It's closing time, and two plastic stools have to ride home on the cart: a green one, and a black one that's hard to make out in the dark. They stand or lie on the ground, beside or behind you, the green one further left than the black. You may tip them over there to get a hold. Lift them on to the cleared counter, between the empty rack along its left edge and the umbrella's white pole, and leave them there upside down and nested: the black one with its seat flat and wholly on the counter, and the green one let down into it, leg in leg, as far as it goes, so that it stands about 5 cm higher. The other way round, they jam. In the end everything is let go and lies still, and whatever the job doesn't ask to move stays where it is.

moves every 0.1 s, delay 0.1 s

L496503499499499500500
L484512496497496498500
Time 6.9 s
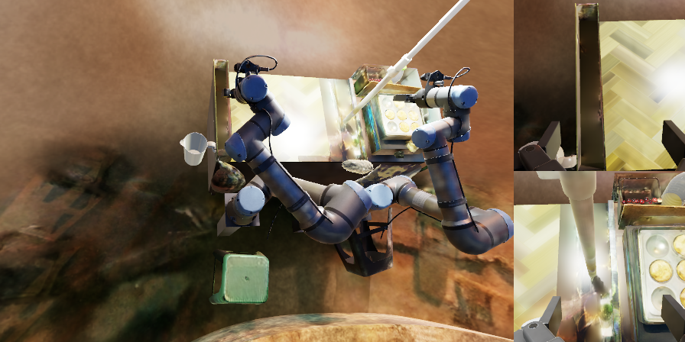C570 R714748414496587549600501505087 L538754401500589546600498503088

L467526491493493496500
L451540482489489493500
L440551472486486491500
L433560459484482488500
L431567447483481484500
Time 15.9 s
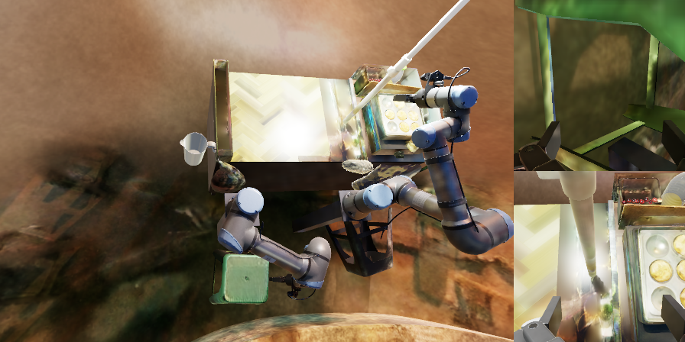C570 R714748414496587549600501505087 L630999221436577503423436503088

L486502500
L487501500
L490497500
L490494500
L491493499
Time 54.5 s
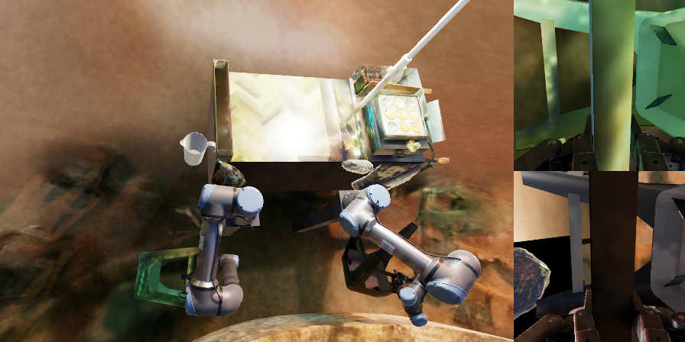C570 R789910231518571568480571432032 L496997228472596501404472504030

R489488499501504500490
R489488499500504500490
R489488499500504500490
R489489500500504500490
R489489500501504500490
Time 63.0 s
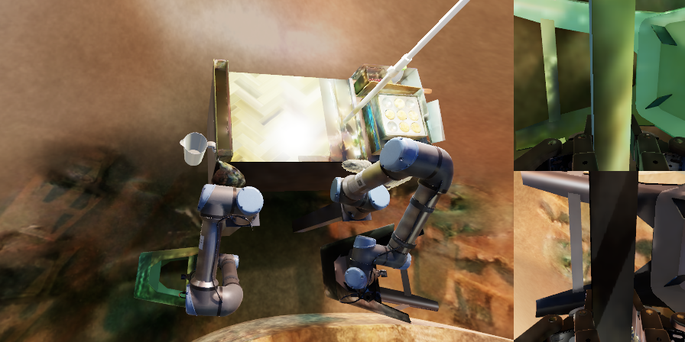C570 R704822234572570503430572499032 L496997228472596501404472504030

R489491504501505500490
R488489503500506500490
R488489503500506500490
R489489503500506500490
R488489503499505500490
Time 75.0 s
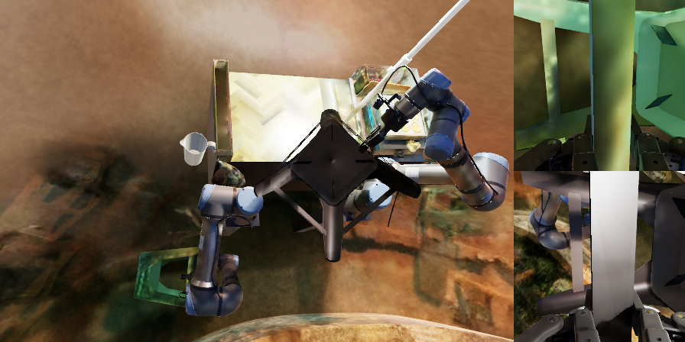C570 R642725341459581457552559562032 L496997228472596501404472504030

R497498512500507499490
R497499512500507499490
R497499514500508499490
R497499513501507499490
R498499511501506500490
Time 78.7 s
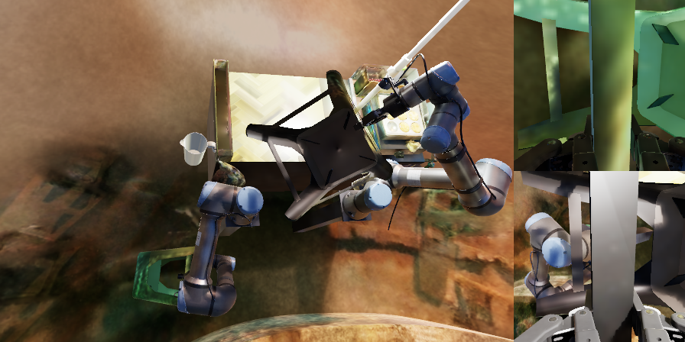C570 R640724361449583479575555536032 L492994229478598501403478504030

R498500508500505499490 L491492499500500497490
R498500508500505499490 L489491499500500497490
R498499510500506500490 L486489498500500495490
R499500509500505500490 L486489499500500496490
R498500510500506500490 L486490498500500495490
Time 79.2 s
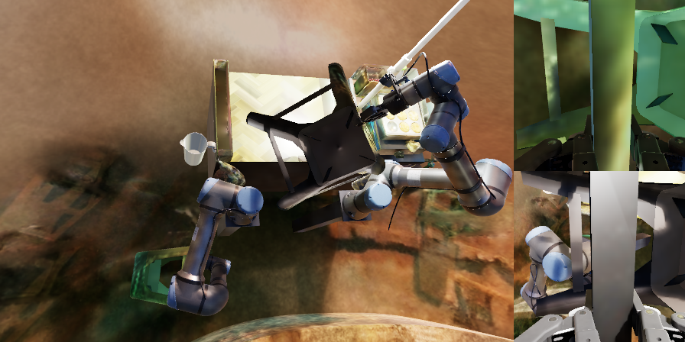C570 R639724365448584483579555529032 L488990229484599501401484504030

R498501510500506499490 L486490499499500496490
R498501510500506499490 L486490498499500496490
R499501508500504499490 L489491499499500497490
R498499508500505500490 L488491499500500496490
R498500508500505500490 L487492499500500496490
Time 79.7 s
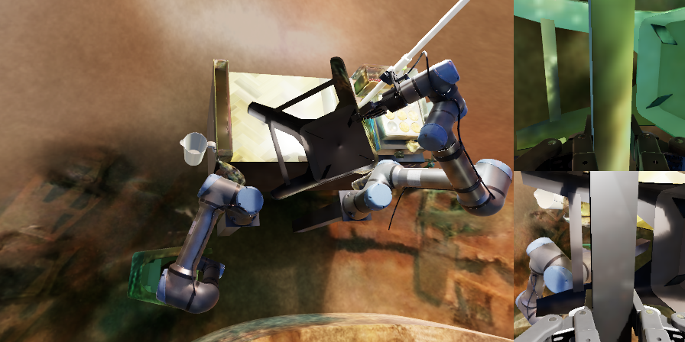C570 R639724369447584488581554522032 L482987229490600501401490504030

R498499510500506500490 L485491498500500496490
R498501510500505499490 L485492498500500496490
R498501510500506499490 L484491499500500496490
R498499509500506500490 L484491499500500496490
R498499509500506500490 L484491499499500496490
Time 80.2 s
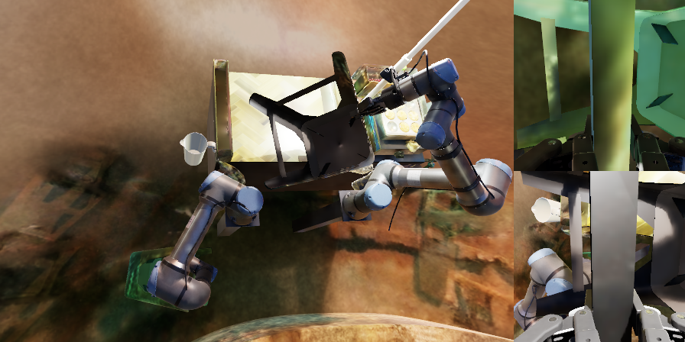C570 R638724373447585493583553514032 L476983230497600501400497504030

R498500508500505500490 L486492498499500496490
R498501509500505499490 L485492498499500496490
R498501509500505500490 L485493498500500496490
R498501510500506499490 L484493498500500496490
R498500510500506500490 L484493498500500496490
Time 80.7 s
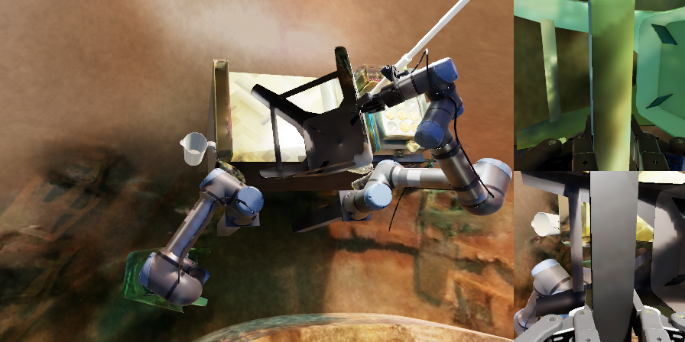C570 R638724377447585497584553507032 L470980230504600500400504504030

R498501510500506499490 L483493499500500496490
R498500510500505500490 L483493499500500496490
R498500510500505500490 L483493499499500496490
R498499508500505500490 L485493499499500496490
R498500509500506500490 L485494499499500496490
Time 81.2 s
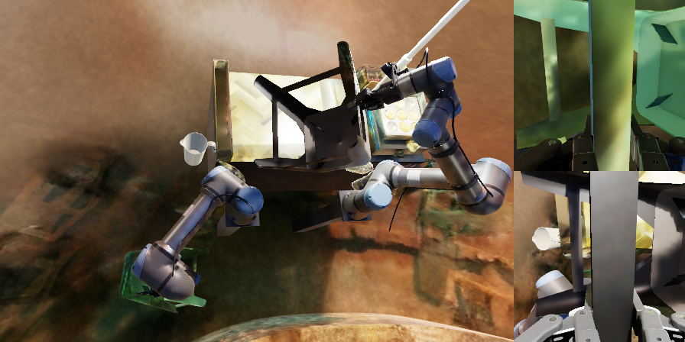C570 R637724381447585501585553500032 L463978230511599500401511504030

R498500510500506500490 L485494499500500496490
R497500511500506500490 L483494498500500496490
R498501511500506499490 L483494499500500496490
R498501511500506500490 L482494499500500496490
R497499511500506500490 L482495499500500496490
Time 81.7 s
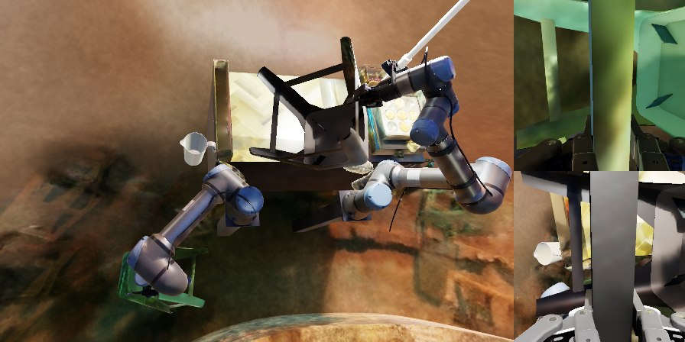C570 R637725386448585506585552491032 L457975230518598500402518504030

R497500510500506500490 L483495499500500496490
R498501511500507499490 L483495499499500496490
R498500511500507500490 L483496499499500496490
R498501512500507500490 L483496499500500496490
R497500511500506500490 L483496499500500496490
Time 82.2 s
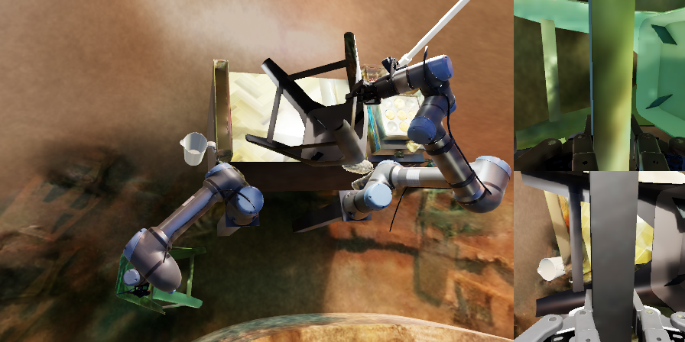C570 R636725391449585511584552482032 L449974230524597499403524504030

R498500512500507500490 L483496500500500496490
R498501512500507500490 L483496500499500495490
R498500509500505500490 L487497500500500496490
R498500509500505500490 L487498500500500497490
R498501510500506500490 L486499500500500497490
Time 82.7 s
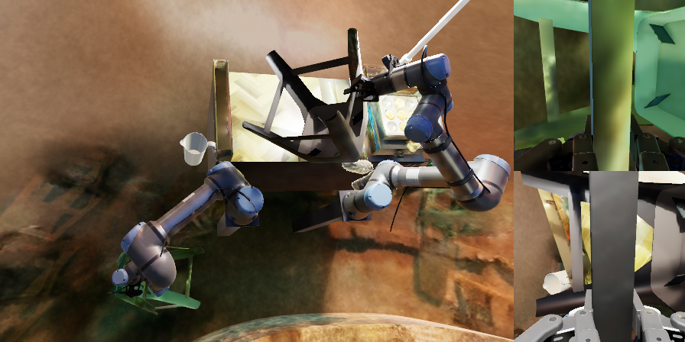C570 R635725395451585516582552475032 L443972231531595499405531504030

R498500513501508500490 L483498500500500496490
R498500513500508500490 L484498500500500495490
R497501512500507500490 L484498501500500495490
R497500512500507500490 L484499501499500496490
R497500513501507500490 L484498500499500496490
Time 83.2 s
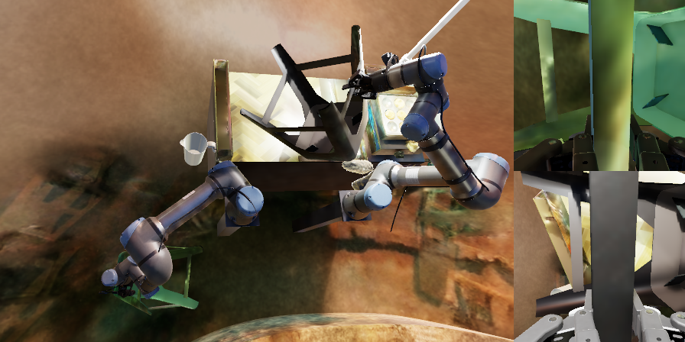C570 R634726401453585522578552465032 L436972231537593499407537504030

R497501513500508500490 L484498500500500496490
R497500513500508500490 L483497500500500495490
R497500513500508500490 L483498501500500496490
R497499513500507500490 L484497500500500496490
R497500511500506500490 L486498500500500496490
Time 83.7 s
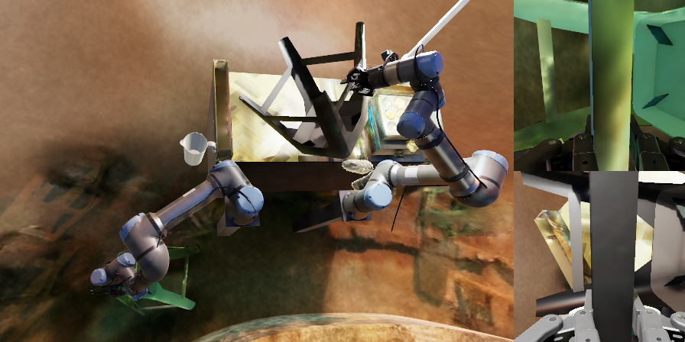C570 R634726406456586527573552456032 L428971231543590498410543504030

R498500511500506500490 L488495500500500496490
R498500511501507500490 L488492501499500497490
R498500511501507500490 L488489501500500497490
R497500511500507500490 L486488500500500497490
R497500512500507500490 L486487499500500497490
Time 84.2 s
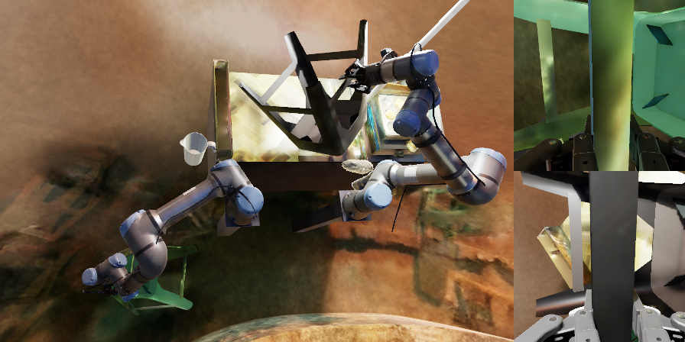C570 R633727411460586532569552449032 L423968232548588498413548504030

R497499512500507501490 L487489500500499497490
R499499509501505500490 L491492500500499497490
R498499508500504500490 L492490501
R498500508500505500490 L495487503500499499490
R498501509500506500490 L494483503500498499490
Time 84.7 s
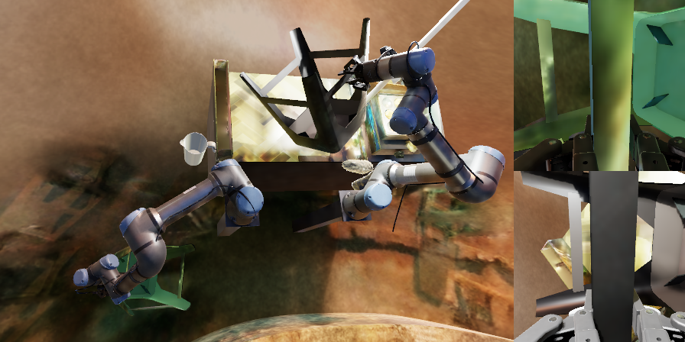C570 R632727416462586535564552443032 L419964232552585499415552503030

R499500509501506500490 L492481502499497499490
R498501510501505500490 L492482502
R497500510500505500490 L491481502499498500490
R497500510500506500490 L492481502500497500490
R499499508500506500490 L493483502
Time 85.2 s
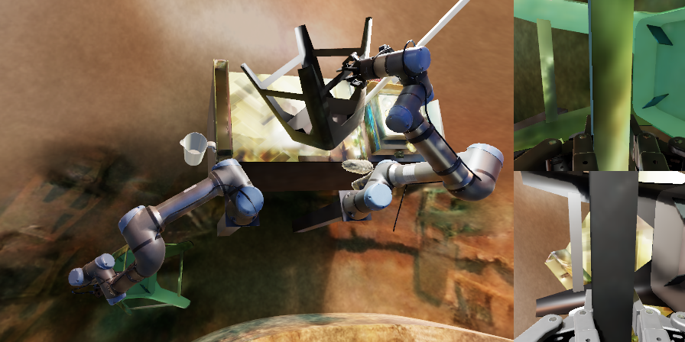C570 R632728420466586539558552437032 L416957233553585500415553500030

R499500508501505500490 L494483503500497500490
R498500508501505500490 L494482503500496500490
R497500510501505500490 L495481505500495500490
R497499509500506501490 L495482505500495500490
R497499509500506501490 L495481505499496500490
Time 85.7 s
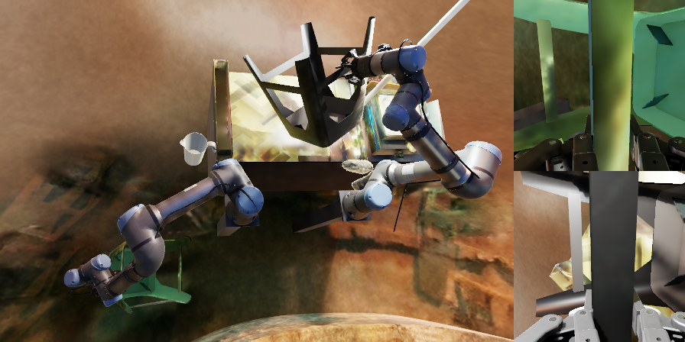C570 R631728424469585542553552433032 L415950236554584504416554495030

R499500509500506500490 L495481505500495500490
R499500510501505500490 L495482505500495500490
R498500509501505500490 L495483504500495501490
R498500509501505500490 L496483505499496501490
R498500508501506500490 L495482505500496501490
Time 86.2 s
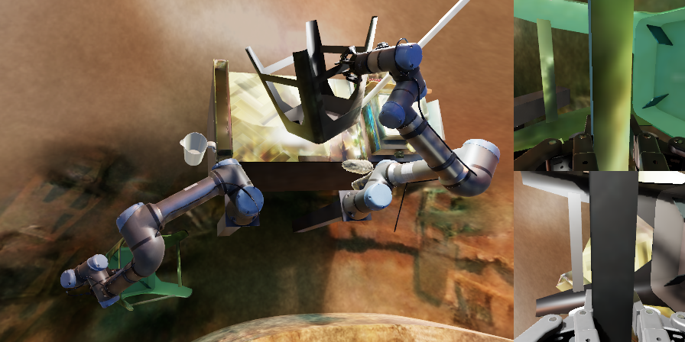C570 R631728428472585545546553429032 L414944238554584508417554489030

R498500508500505500490 L494482505500495500490
R497500509501506500490 L495482505500495500490
R498500510501505500490 L495482505499495500490
R499500509501506500490 L495481505500495501490
R498500509500505500490 L495481506500495501490
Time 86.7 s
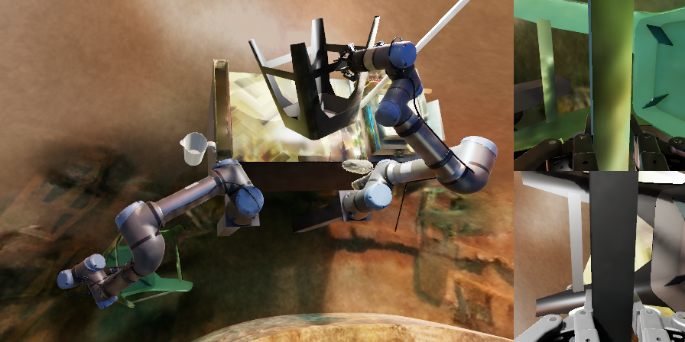C570 R630729431477585548540553425032 L412937241553584511418554482030

R498500508500506500490 L496483505500496501490
R498500508501505500490 L496483504499496500490
R498500508501506500490 L495483505500495500490
R498500509501505500490 L495481506500495500490
R498500509501506500490 L495481506500495501490
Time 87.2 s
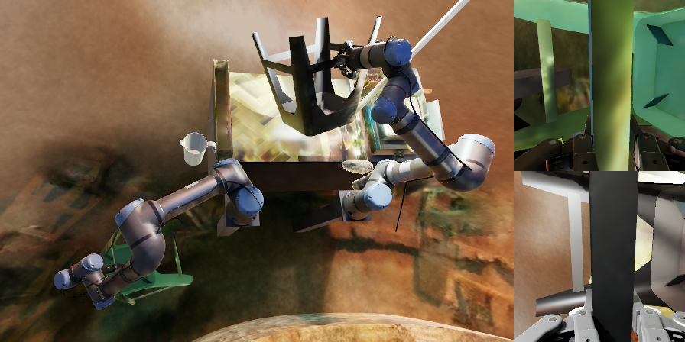C570 R630729435481584550533554423032 L411930244552584515419554476030

R498500509501505500490 L496481505500495501490
R498499509501506500490 L495482506500495501490
R497500508501505500490 L496482506500495500490
R499500508501505500490 L497483505499496500490
R498500508501505500490 L496483505500496500490
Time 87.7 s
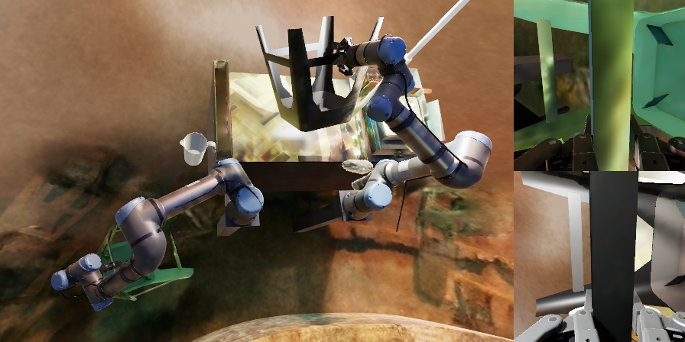C570 R629730439485584553526555421032 L410924246550584519421554470030

R498499508501506500490 L496482505500496501490
R498500509501506500490 L495482506500495501490
R498500508501505500490 L496481505499495501490
R498500509501505500490 L495482505500495500490
R499500509501506500490 L496481506500495500490
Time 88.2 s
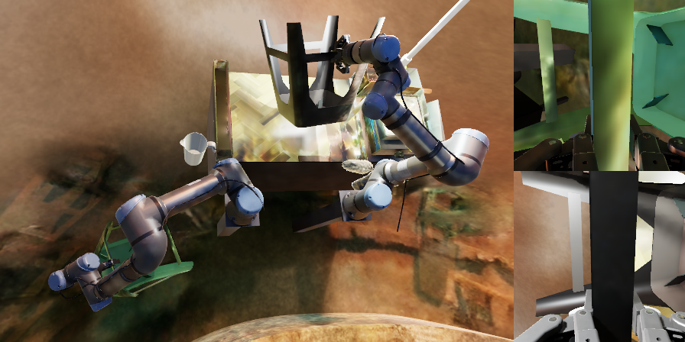C570 R628730442490583555520556419032 L409917249548585522423553465030

R498501509501506500490 L495482506500495500490
R498500508501505500490 L496482505499495501490
R498500508501505499490 L496483506500496501490
R498500508501505500490 L496482506500496501490
R498500508502506500490 L495482505500495501490
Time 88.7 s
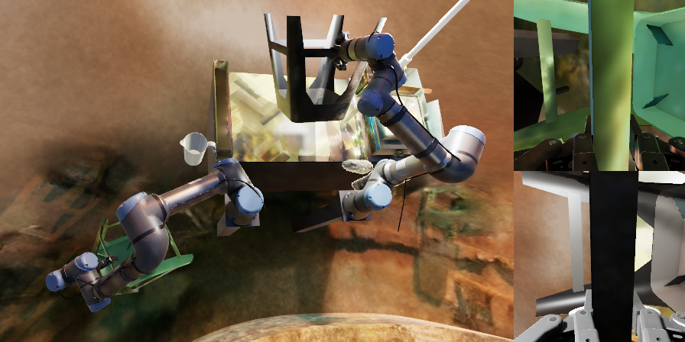C570 R628731446495582556513557419032 L408910252546585526426553459030

R498500508502505500490 L496482506500495500490
R498499509502506500490 L496482506500495500490
R498500509501505500490 L496481506500495500490
R498500509501506500490 L496481506500495501490
R499501508501505500490 L497483506500496501490
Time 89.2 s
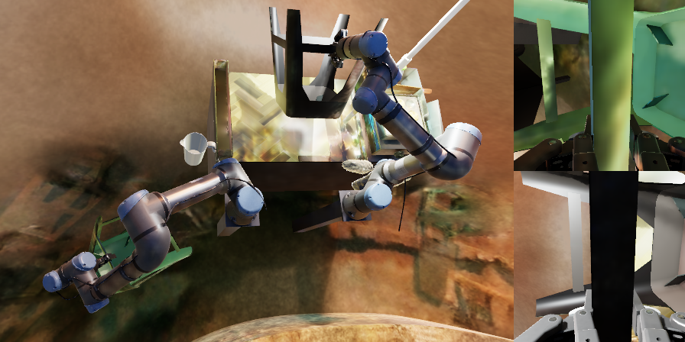C570 R627731450499581558505558419032 L407903254544585530429553454030

R499500508501505500490 L497483506500496501490
R499500508502505500490 L496483505500495500490
R499500509502506500490 L496482506500495500490
R499501509502506500490 L496482506500495500490
R497500508501505500490 L496481506499496501490
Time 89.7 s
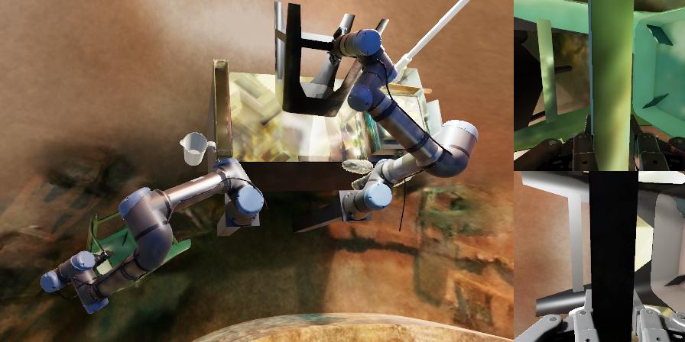C570 R627732453504580560498560420032 L406897257542585533433553449030

R498500508502505500490 L496481507500495501490
R498500508502505500490 L496481506500495501490
R499500508502505500490 L496483505500495501490
R498500508501505500490 L497483505499496500490
R498500508501505500490 L497483506500496500490
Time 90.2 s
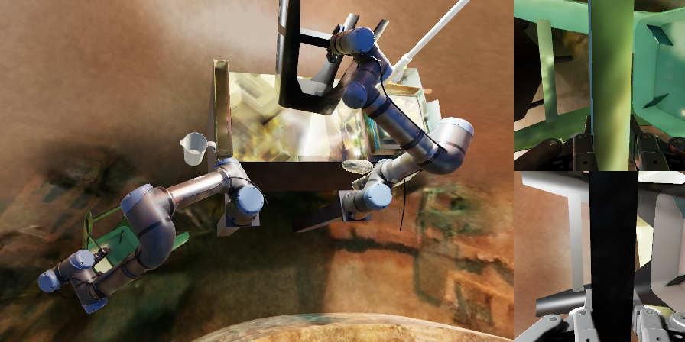C570 R626732457509579561492562422032 L405890260539585535436553444030

R498501508502506500490 L496482507500496500490
R499501508502506500490 L497482507500495501490
R499501508502506500490 L497481506500495501490
R498500508502505500490 L496481506500495501490
R499500509502505500490 L496482506500495500490
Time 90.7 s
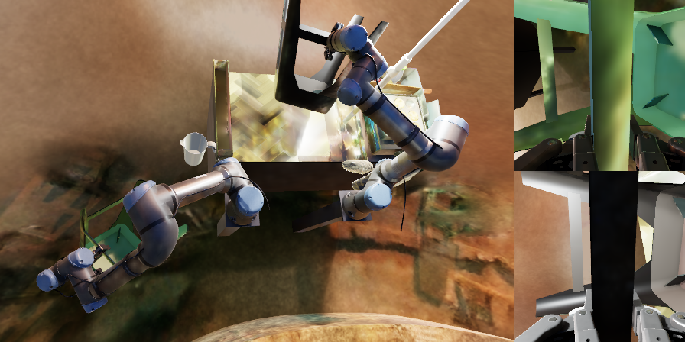C570 R625733460514577562485563424032 L404883263536585538440552440030

R499500508502505500490 L497484505500496500490
R498504504502504500490 L497483506500496501490
R498507501503503500490 L497482506500496501490
R497510499503502499490 L497481507500495501490
R498509498503503499490 L497482507500495500490
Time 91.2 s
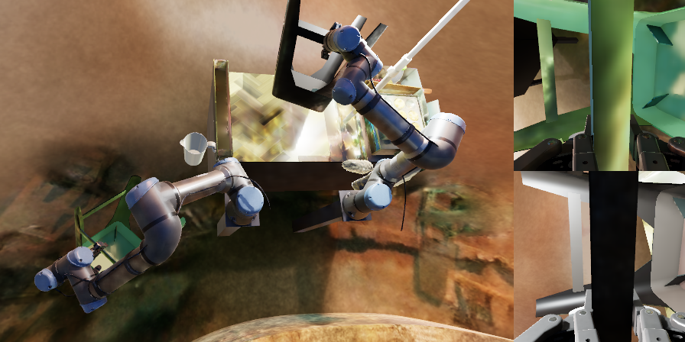C570 R625735462518575563480566427032 L403877265533585540444552436030

R498509498503503499490 L497482507500495501490
R497510498503503500490 L497482507500496501490
R497510498503502500490 L497482507500496501490
R498508498503502500490 L497483506500496500490
R498508494503501499490 L497483506500496500490
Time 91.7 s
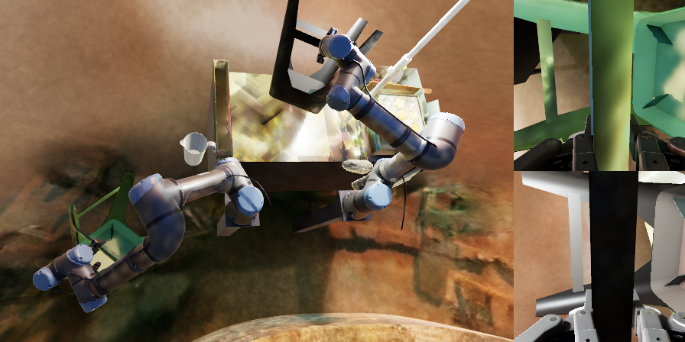C570 R623740461521573565478569431032 L402870268530585543448552432030

R497508491503501499490 L497483506500496501490
R496509488503500499490 L497482507500495501490
R497509489503500499490 L497482507500495501490
R497509488503500499490 L497482507500495500490
R497509488503500499490 L498482507500496500490
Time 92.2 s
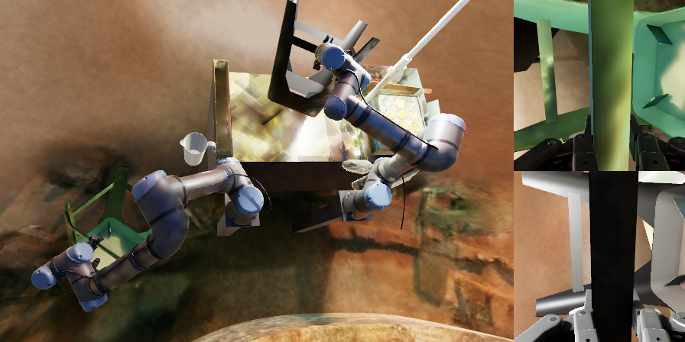C570 R622744457523570568478572434032 L401864271527585545453552428030

R496508488504500499490 L498482508500496501490
R497508490504500499490 L498483507500496501490
R496506489504500499490 L497483507500496501490
R496506488503500499490 L497482506500496500490
R496506486503500499490 L498481507500496501490
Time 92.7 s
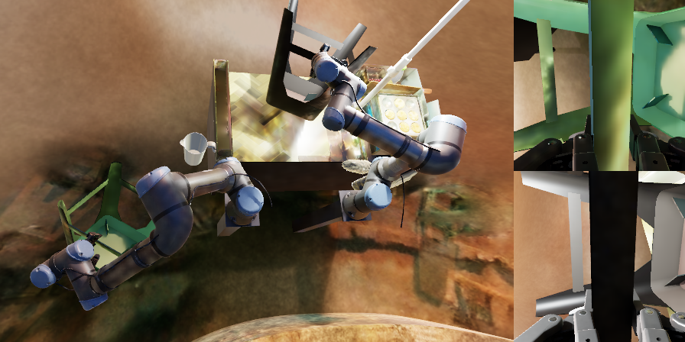C570 R620749452524566571479575437032 L400857274524585546458552426030

R497506486504500499490 L498482507500496501490
R496506486504500499490 L498482508500496501490
R496506486504500499490 L497482507500496501490
R496506487504500499490 L498482508501496500490
R497505488504500499490 L498483507501496500490
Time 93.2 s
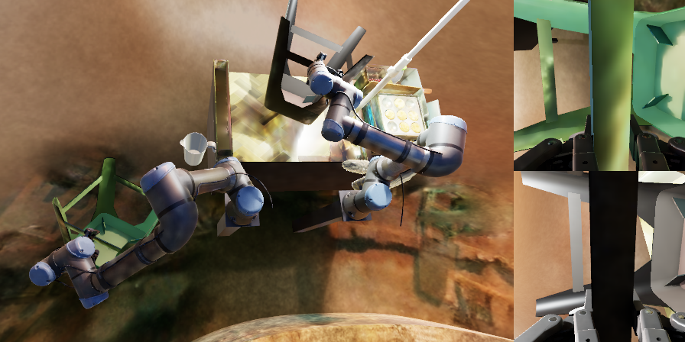C570 R618752446525562574480578441032 L400850277520585548462552423030

R496504488504500499490 L499483507500496500490
R496504486503500498490 L498482507500496501490
R496504486504500498490 L499482508500496501490
R496504486504499498490 L498482508501496501490
R496504486505499499490 L499482508500496501490
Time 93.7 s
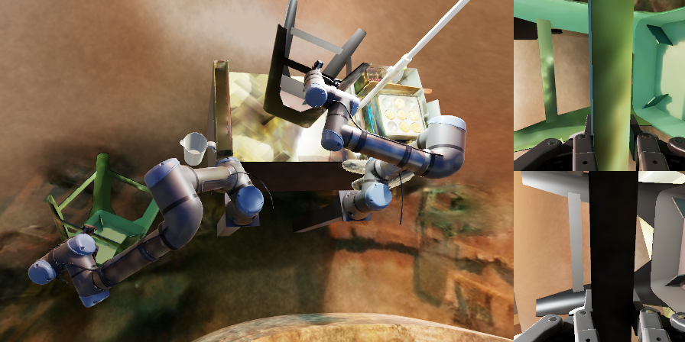C570 R616755440527558577482582445032 L399844280517585550467552422030

R496504486504500499490 L498482508500496501490
R496504486504500499490 L499482508500496500490
R496504488504500499490 L498484507500497500490
R496504488504499499490 L500484507501497500490
R496504489504500499490 L499483507500497501490
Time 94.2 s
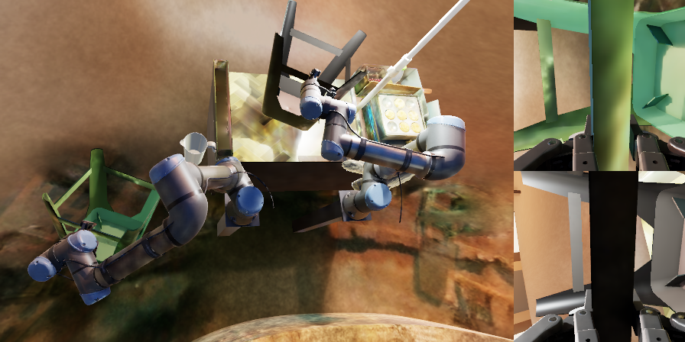C570 R614757434527553581483585450032 L399837283515585551472553420030

R497504488503500498490 L500482508501496501490
R496504488503500498490 L500482508500496500490
R496505488503500498490 L499482509500497500490
R496506489504500499490 L500482508500497500490
R496506489504500499490 L500482508500497501490
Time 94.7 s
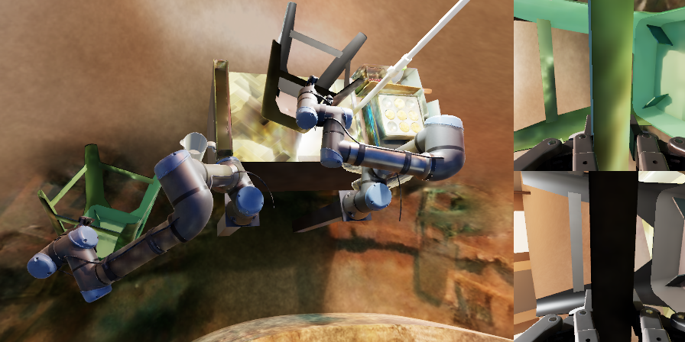C570 R612759428528548583484588454032 L400830286512585552476553419030

R496505490503499499490 L500483507501496501490
R496505490503499498490 L501484508500497500490
R496505490503499498490 L501484508501497500490
R497506489503500498490 L502483509
R496506490503500499490 L501483509501497500490
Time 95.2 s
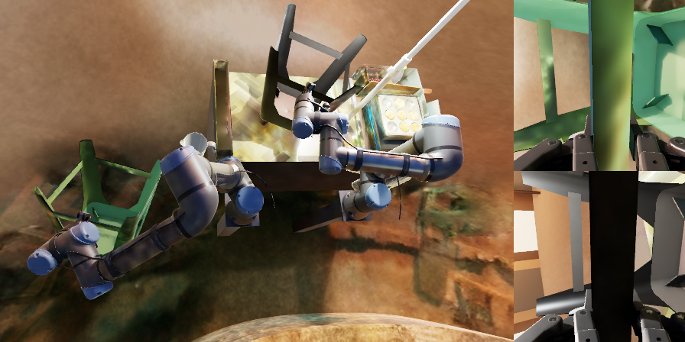C570 R611761424529544585486590458032 L400824289510584553480554418030

R496506490503500499490 L501483509
R496506490503500499490 L501483509500497500490
R496506490503500498490 L502483509500497501490
R497506491503500498490 L501484508500497501490
R497506491503499498490 L501484508501498501490
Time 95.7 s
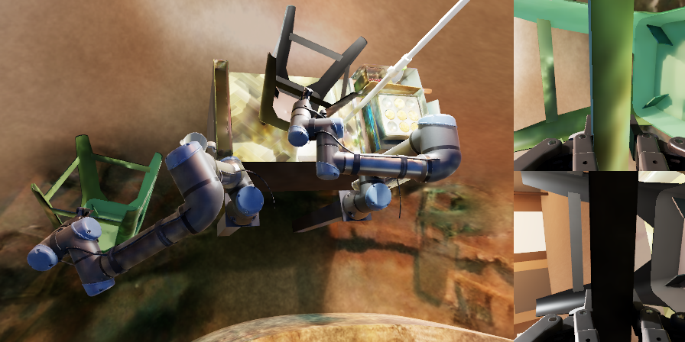C570 R609764419530540587487592462032 L401818293508584553483554417030

R497506490503499499490 L501484508500498500490
R496506490503499499490 L502482509
R496506490503500499490 L502482509500497500490
R496506491503500499490 L503483509
R496507490503500499490 L502483509501497500490
